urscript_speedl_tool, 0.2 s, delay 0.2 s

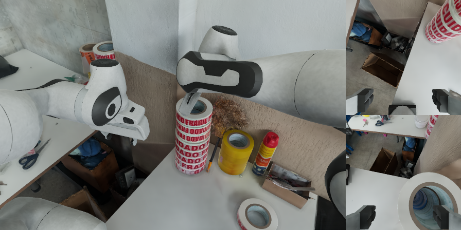R 60 484 609, -26 96 11, 39 0 92, 76. L -173 555 512, -1 100 -1, 96 0 -28, 78. Camera 873, 0 66 75, 100 0 0

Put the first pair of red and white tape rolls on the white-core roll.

speedl(in_tool([-0.036, 0.010, 0.098, 0.00, 0.00, 0.00]), a=5) # right
rq_move(0) # right
speedl(in_tool([0.000, 0.000, 0.000, 0.00, 0.00, 0.00]), a=5) # left
rq_move(0) # left
